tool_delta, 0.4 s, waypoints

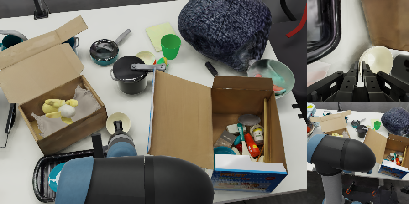R -110 1014 523, -12 77 63, -14 -64 76, 7. Camera 1052, 0 84 54, 100 0 0

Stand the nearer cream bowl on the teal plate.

R511531439500500500493
